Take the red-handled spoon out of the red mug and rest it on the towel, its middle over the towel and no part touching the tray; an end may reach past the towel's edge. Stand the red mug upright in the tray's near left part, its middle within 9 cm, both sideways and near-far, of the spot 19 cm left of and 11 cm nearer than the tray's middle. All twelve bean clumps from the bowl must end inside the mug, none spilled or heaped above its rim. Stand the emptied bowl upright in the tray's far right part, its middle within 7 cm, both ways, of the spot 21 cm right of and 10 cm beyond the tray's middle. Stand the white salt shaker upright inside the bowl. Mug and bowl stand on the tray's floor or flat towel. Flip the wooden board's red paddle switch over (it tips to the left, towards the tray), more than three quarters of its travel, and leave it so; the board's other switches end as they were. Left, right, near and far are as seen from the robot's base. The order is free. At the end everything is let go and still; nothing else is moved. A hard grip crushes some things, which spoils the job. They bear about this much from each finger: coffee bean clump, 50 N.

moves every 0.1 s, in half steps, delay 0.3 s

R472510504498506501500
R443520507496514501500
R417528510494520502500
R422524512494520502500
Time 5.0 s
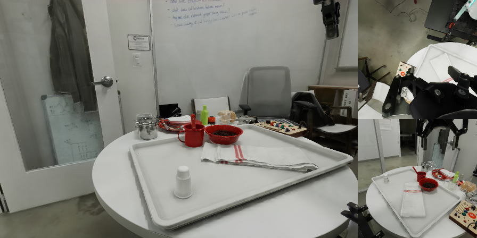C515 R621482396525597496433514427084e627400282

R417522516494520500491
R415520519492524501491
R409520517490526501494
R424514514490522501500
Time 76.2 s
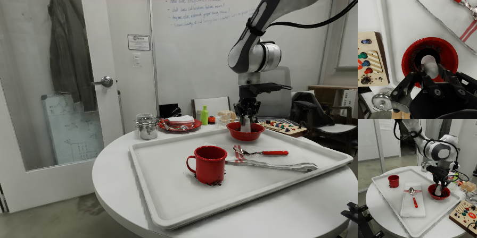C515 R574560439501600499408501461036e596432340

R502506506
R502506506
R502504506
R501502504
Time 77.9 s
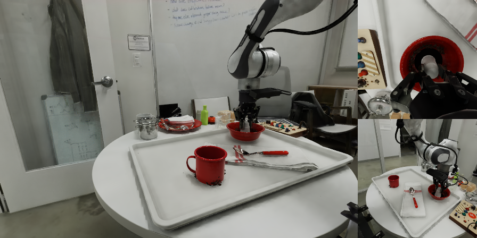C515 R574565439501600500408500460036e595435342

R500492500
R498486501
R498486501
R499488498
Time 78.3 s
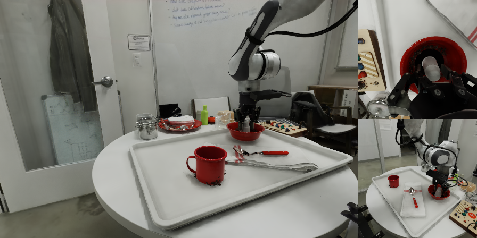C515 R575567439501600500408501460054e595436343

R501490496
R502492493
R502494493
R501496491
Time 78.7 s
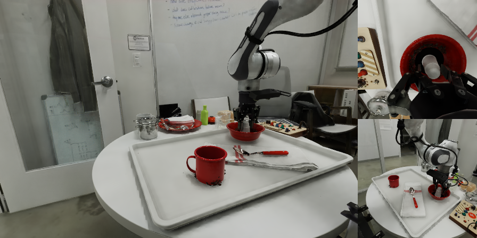C515 R575566440501600500408501460053e595435343

R503498490
R503456490
R503412490
R525390504
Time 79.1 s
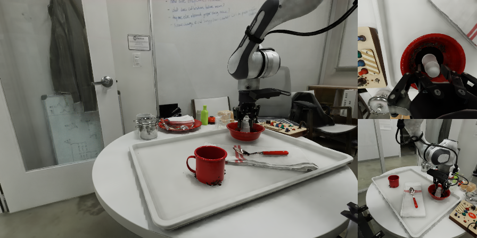C515 R574565440500600501408501460053e596435342

R551386518499498498500
R578424530499496496494
R594466539501496496494
R597498547500496494500
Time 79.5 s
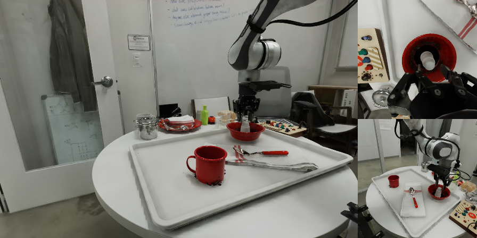C515 R574555441499600500408499460053e597431340

R592514553500496494487
R588516558500496494487
R584516564500494494490
R582516567500494494487
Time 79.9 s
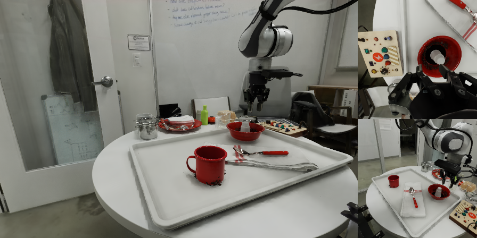C515 R587546445498600500409498459045e603427339

R584516570500496494488
R583516569500496494491
R584516570500496494488
R581516569498496494488
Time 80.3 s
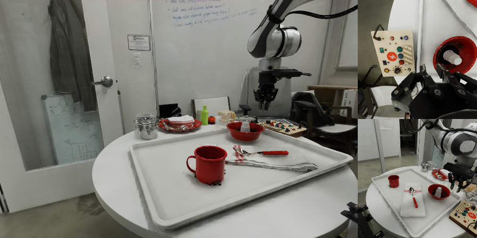C515 R600546451498600500409498458026e608430343

R574516565498496494491
R558518556501496496500
R545526550501496496491
R533532541501496496491
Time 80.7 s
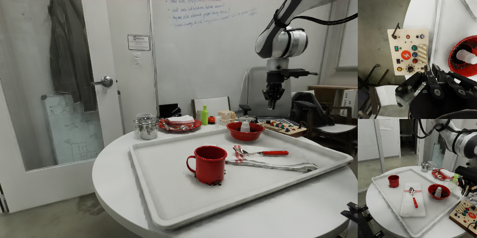C515 R612546458498600500410498456009e612435347

R526534538499498496493
R523532534
R519528531
R516526528
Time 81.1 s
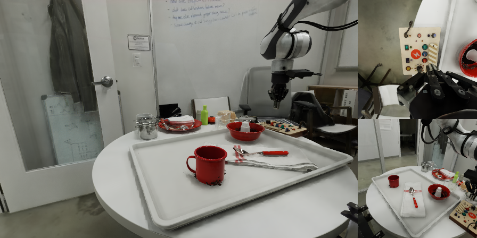C515 R620548463499600500411499455000e615439351

R514524527
R513524525
R513524525
R510522522
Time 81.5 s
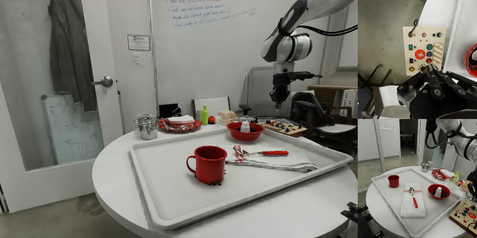C515 R623550465499600499411499455000e616443353

R505520520
R500518519
R497516516
R497512516
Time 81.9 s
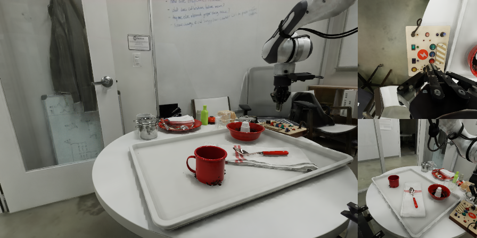C515 R625551466500600499411499455000e617445354

R500508511
R500504506
hold
R502496499
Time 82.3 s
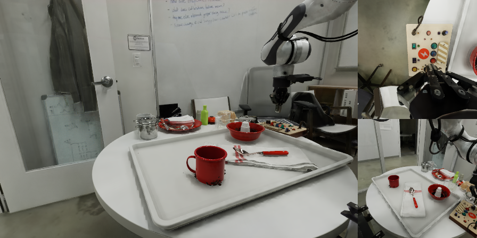C515 R625553468500600499411500455000e617447355

R503496497
R501496497
R501498496
R501498496
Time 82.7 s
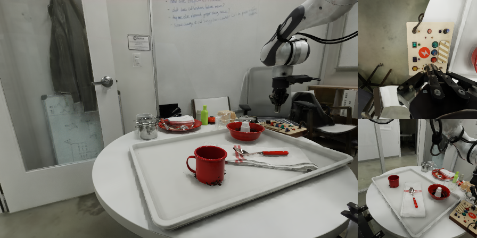C515 R625554469500600499411500454000e617449356

R501498496
R501498496
R501498496
R501498496
R501498496
R501498496
R497520499
R496544501
R495566504
R494582508
R494580515
R495570521506500498500
R492552526508498499500
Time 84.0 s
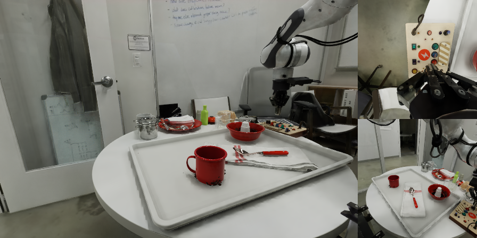C515 R625557467500600497411499455000e617450356

R493538528508498499500
R491524529508500499500
R492516526509500501500
R484510522507500502500
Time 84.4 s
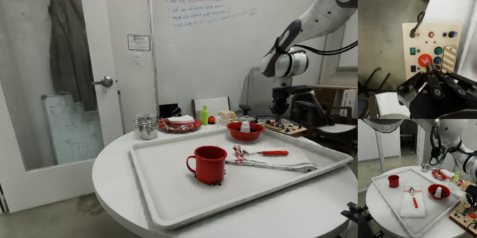C515 R625566466501600496411499455000e617454358

R478506516506500500500
R472506512506500500500
R469506509506500500500
R473506507506500500500
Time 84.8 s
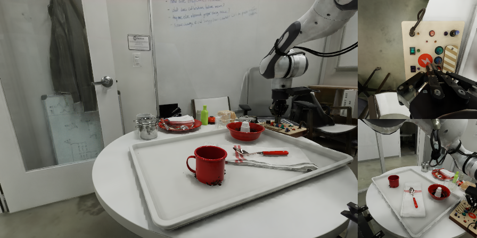C515 R625568466501600497411499455000e617455358

R476506504506500500500
R482506502506500500500
R483506500
R485504501
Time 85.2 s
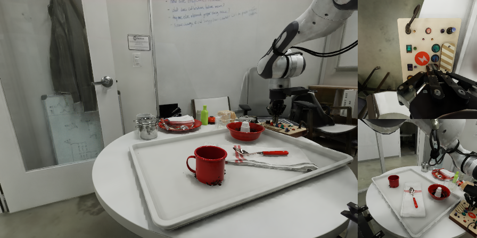C515 R622567466501600497411499455000e615455358

R487502500
R490500501
R492500503
R494488502
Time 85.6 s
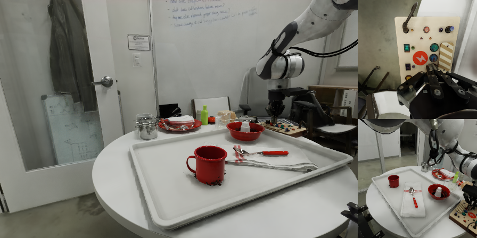C515 R621568466501600497411499455000e615455358

R494478502
R497444499
R502414499
R507380489502500499540
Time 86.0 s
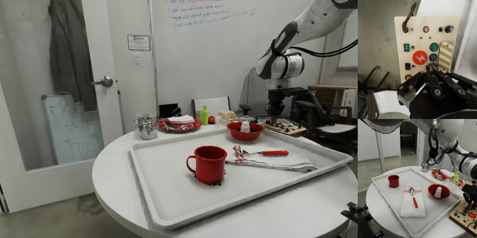C515 R620568466501600498411500455000e615454358

R513360476500500500540
R517362464497498499540
R519372457497498497540
R518408460496496495540
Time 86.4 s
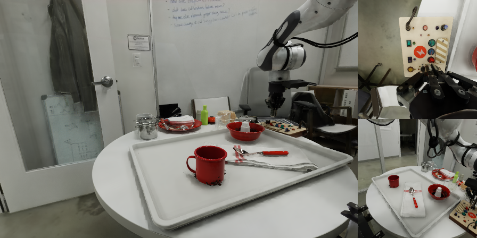C515 R620556468499600501411500455008e615448355

R515440465496496495540
R512472473495496493540
R512494479495496493534
R510502486495496493524
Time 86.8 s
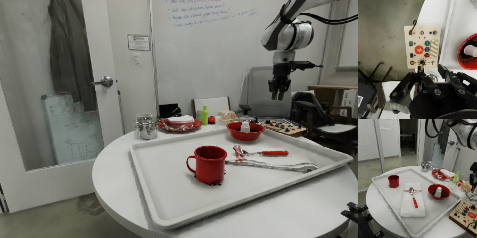C515 R621537465498600502410499456045e616437349

R511504490495496493515
R510500492497496492506
R511500494497496492500
R507500495498496494500
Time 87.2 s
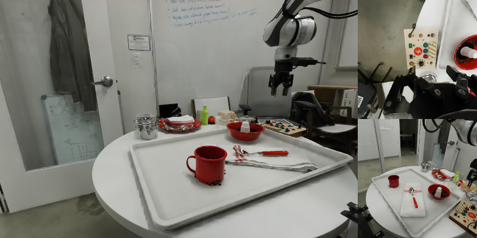C515 R622535463497600501410498456081e616434348

R505498496
hold
hold
hold
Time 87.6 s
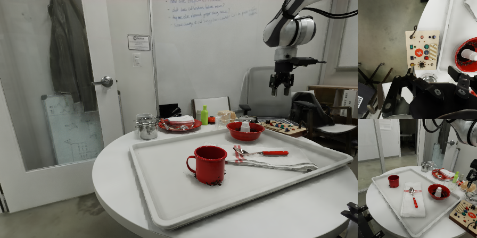C515 R623535463500600500411500455084e616434348

hold
hold
hold
hold
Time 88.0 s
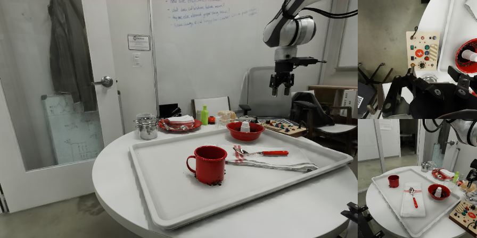C515 R623535462501600499411500455084e616434348

hold
hold
hold
hold
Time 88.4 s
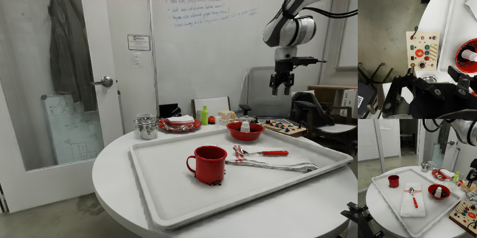C515 R623534462501600499411500455084e616434347

hold
hold
hold
hold
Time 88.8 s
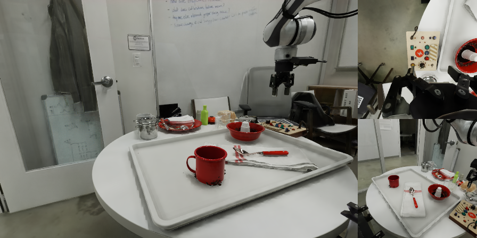C515 R623534462501600499411500455084e616434347

hold
hold
hold
hold
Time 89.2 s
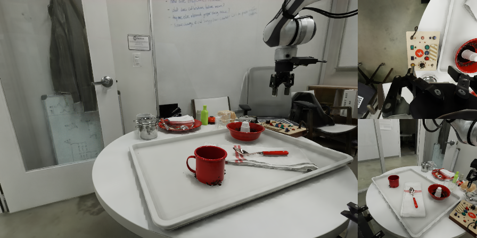C515 R623534462501600499411500455084e616434347

done
